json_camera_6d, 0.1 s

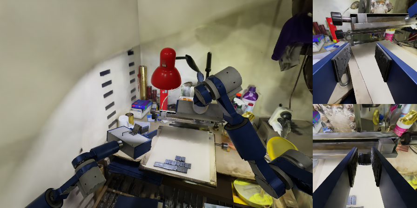R 178 63 641, 22 28 93, 96 11 -26, 20. L -26 120 659, 61 -13 78, 79 26 -56, 40. Base. Camera 608, 0 -91 -41
{"right": {"position": [0.178, 0.063, 0.641], "rotation": [0.176, -0.953, 0.246, 0.960, 0.110, -0.259], "gripper": 0.020}, "left": {"position": [-0.026, 0.120, 0.659], "rotation": [0.126, -0.958, -0.259, 0.786, 0.255, -0.563], "gripper": 0.040}, "base": [0.000, 0.000, 0.000]}

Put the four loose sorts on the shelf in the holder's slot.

{"right": {"position": [0.178, 0.059, 0.642], "rotation": [0.182, -0.952, 0.245, 0.959, 0.117, -0.260], "gripper": 0.018}, "left": {"position": [-0.026, 0.120, 0.659], "rotation": [0.125, -0.957, -0.261, 0.786, 0.256, -0.563], "gripper": 0.040}, "base": [0.000, 0.000, -0.001]}
